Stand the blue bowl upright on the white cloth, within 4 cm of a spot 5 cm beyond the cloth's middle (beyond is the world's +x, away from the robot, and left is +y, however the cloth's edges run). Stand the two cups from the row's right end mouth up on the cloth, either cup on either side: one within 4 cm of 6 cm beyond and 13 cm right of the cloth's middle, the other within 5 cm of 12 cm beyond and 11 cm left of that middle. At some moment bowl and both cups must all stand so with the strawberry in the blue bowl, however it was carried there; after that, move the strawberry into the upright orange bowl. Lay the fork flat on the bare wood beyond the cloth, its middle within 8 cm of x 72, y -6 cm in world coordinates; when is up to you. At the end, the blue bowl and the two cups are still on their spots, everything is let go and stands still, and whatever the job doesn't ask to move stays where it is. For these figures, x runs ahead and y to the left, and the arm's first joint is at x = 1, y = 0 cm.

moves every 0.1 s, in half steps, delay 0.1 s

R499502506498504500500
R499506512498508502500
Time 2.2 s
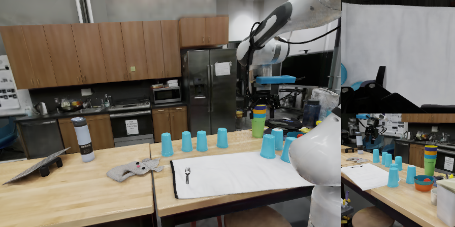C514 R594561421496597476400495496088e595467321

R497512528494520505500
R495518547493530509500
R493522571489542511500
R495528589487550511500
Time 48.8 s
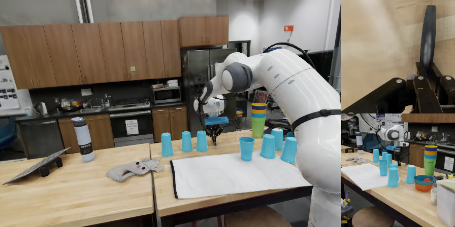C514 R561618503505600499400505509011e569506394

R493516509501500512490
R495518507501500512490
R495518507501500510490
R494514505499498510490
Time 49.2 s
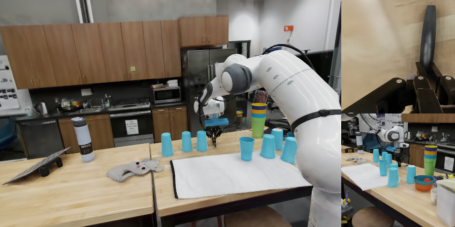C514 R561620504504600500400504509011e569507395

R494508505499498510490
R493504507499498510490
R495500507501500510490
R495500507501500510490
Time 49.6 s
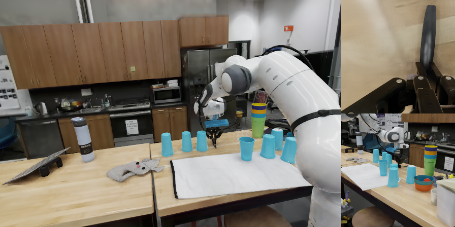C514 R561622504504600500400504508011e569508395

R496500504501500508490
hold
hold
hold
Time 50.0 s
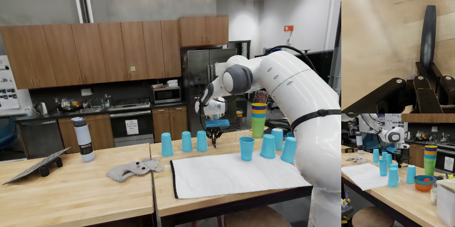C514 R561622505500600500400500508011e570508396

hold
hold
hold
hold
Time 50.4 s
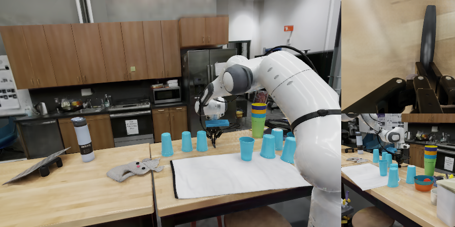C514 R560622505500600500400500508011e571508396

hold
R502500500500500500520
R502500500500500500520
R502500500500500500520
R502500500500500500510
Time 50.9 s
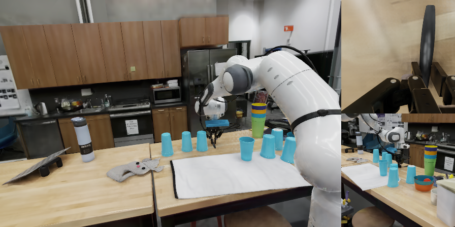C514 R560622505500600500400500508025e571508396

hold
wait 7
R502490498
R500478498
R498458496496504502505
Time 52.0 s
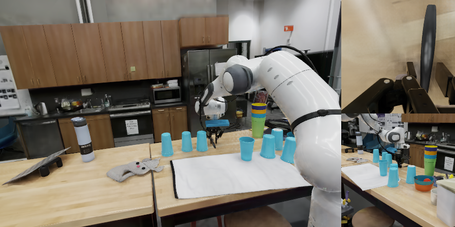C514 R561622505500600500400500508030e571507396

R495438494494510505505
R494430484487520509510
R492430477479530512505
R491440473476538517510
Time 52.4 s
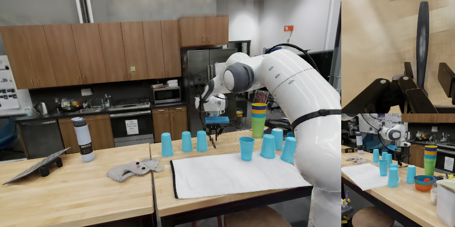C514 R560616505497600499401497513039e572506395

R489450473472544517505
R487460473472546519511
R485464475470546519506
R484466478470546519510
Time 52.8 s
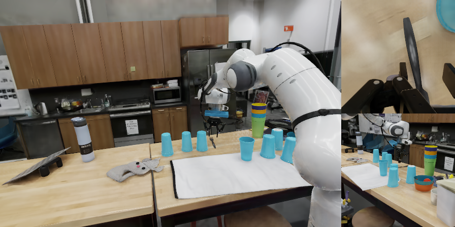C514 R559609502486598489406490532049e575505395

R482468480470546519505
R480470480470548519511
R480470482470548519506
R480470480470548519510
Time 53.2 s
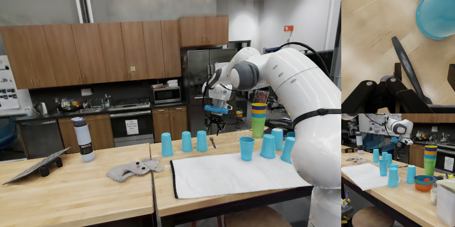C514 R558604499472594482417485554060e578505396

R480470480468546519500
R480468478468546519510
R482466478468546519506
R482464478468546519510
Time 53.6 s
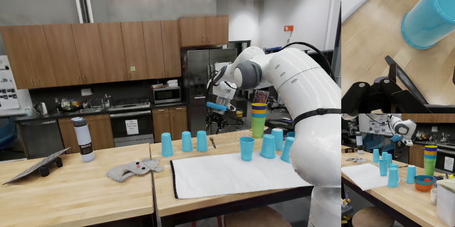C514 R556601498459589479431485570067e581506397

R481462474466546520505
R481460470466546520511
R480458466466546520506
R480460462468542519509
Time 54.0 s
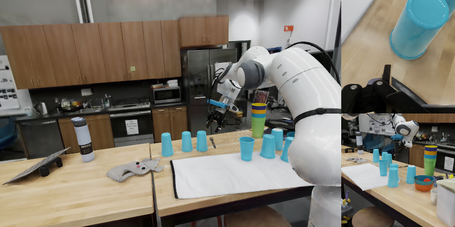C514 R554597497444580480452489587081e585505397

R482458458470538517500
R484464457473530515505
R486468459477524510500
R486474463483514508500
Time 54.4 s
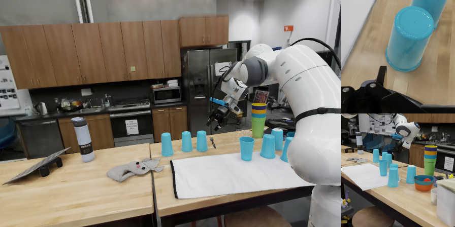C514 R553593496434573483468494595087e587503396

R489480467486510503500
R489482471488506503500
R489484473488504501500
R489486475490504501500
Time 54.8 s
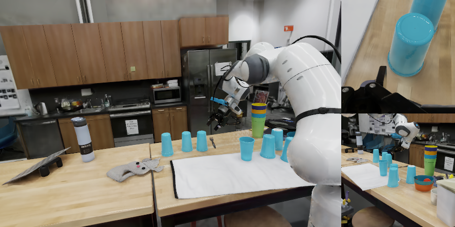C514 R553592495432572483472496596088e587501395

R494488477492502501500
R498490482494502501500
R503494488
R503498494
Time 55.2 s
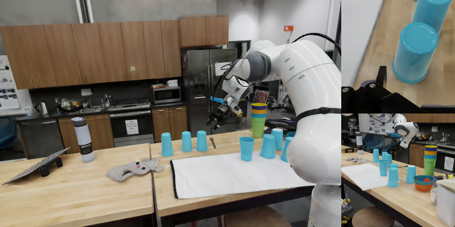C514 R551590492431570482474499597088e587499393

R504502498
R502504502
R502506502
R502504502
R502504502
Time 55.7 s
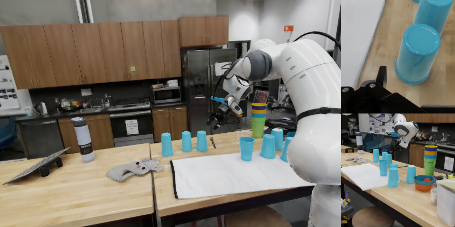C514 R551590492431570482474500597088e588499393

R500504504
R500504504
R500502504
R500502504
R500502504
R492510503
R486518501
R468536497
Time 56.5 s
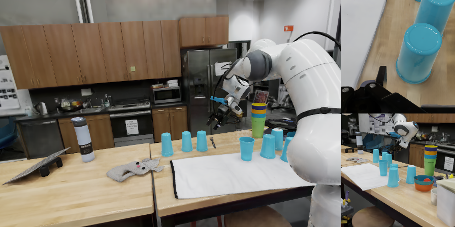C514 R551590491431570481474500596088e587499393

R453554495
R441570492
R433578491
R437574490
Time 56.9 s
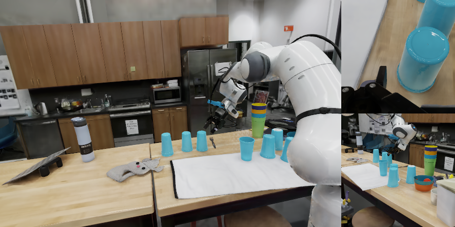C514 R545596489432570479472502596088e586500394

R441566494
R456550498504504502500
R466538501506504501500
R478524504506504503500
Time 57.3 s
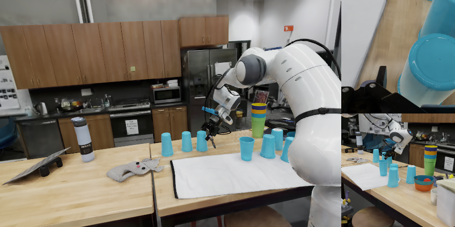C514 R537605487433571478472503596088e582502395

R484516506506504503500
R491512507506504503460
R493510509506504503460
R493510509506504503460
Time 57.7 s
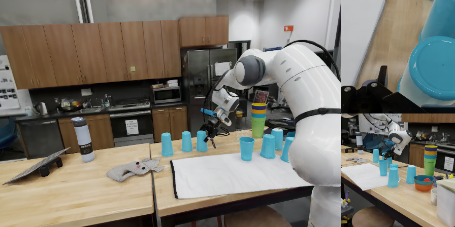C514 R535607487433571478472503596080e582503395

R493508509506504503460
R493508509506502503460
R493510507506502503460
R495510507506502501460
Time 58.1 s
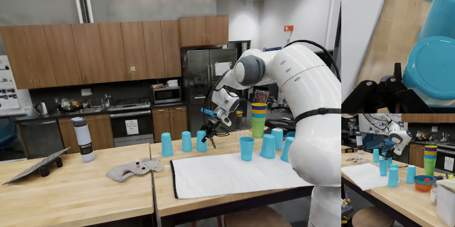C514 R535607487432571479473503596057e582503395

R498510502504502500460
R500510500
R502510500
R502510498
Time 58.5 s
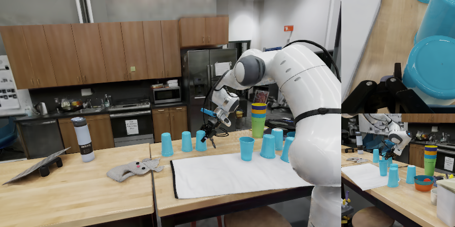C514 R534607488431570481474501596057e581503395

R502510498
R504500500503500494490
R506490499505500489490
R512472501506500481490
R518452498508500475490
R519444494506498475490
R519438490502500478490
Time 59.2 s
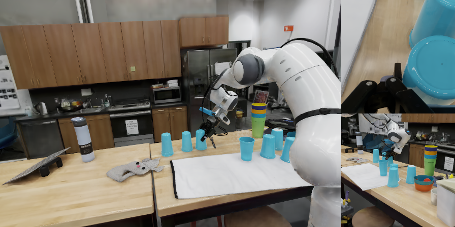C514 R534605490435574484473498596057e580501394

R519452486498502482490
R519470486497502486490
R518484484495502490490
R517492486495502492490
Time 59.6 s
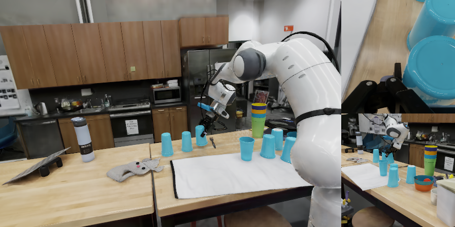C514 R535599490439578485473497596057e578497390

R517492486495502492490
R515490488495502492490
R511488491497500494490
R505488491
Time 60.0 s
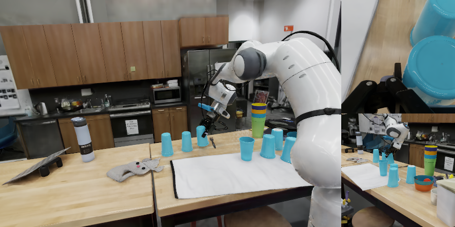C514 R536600489441579485474499596057e579497390

R501492494
R499496494
hold
hold
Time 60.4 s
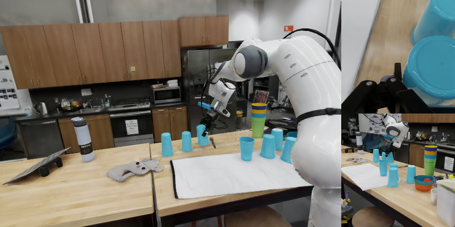C514 R537598488442580485474499596057e579496389

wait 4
R498502496500500498490
R497502492501500494490
R494506479506498481490
R491508467511498473490
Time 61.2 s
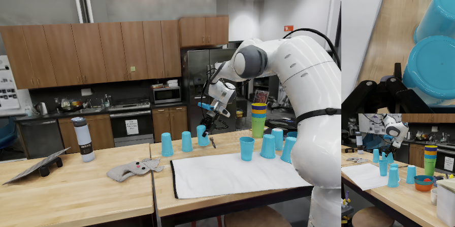C514 R537599487444581484473500596057e578495388

R485508455516498462490
R480506446520498456490
R482506438521498454490
R483506433523498453490
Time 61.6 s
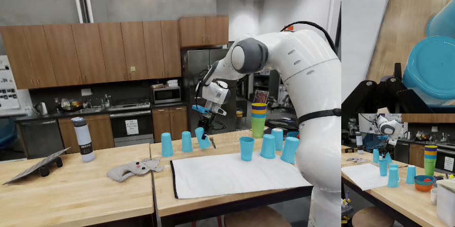C514 R535601483458590486470500596057e574491383

R487506433523498453490
R491506433523498453490
R491506435523496453490
R490506437523496453490
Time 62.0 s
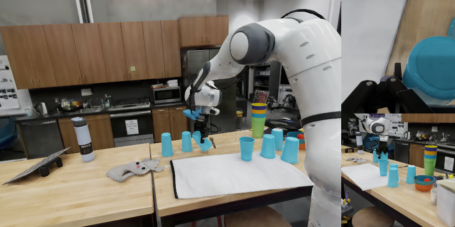C514 R532603472487599496468499595057e567484372

R486506439524496455490
R484508439524496457490
R482508442522496458490
R480508442522494458490
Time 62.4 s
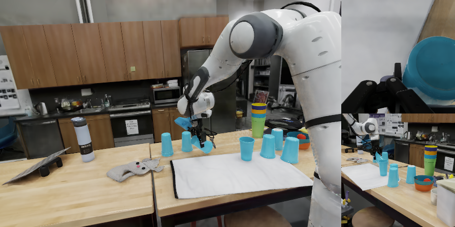C514 R531604463514599506465499594057e563481364

R480506444522494458490
R482506442520494456490
R482506444519494454490
R483506447519494454490
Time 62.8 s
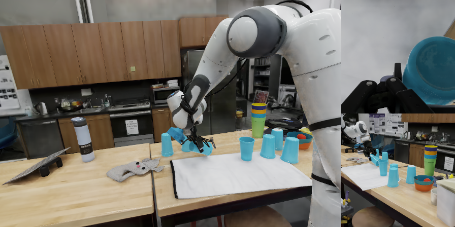C514 R528606453536592517462498592057e558480359

R484518459519494452490
R487530471519494452490
R489544489517494454490
R489552507518494456490
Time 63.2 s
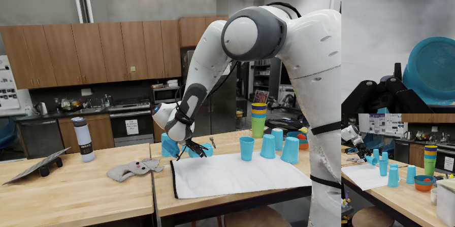C514 R527607445554580525460499592057e552482355

R486550520514496462490
R484546524513496469490
R484536524510496479490
R482526522507496485490
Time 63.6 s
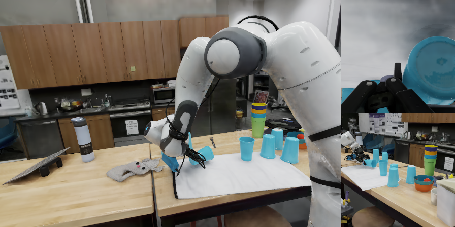C514 R528614443569566532458500591057e541490355

R484516518503498492490
R483508514
R483506512500498496531
R483506510500498498531
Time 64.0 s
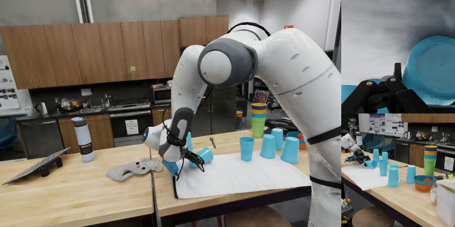C514 R528616445571562533458499591057e537493355

R485506508500496498532
R486508505498496498524
R490508503498498498515
R494506501498498498505
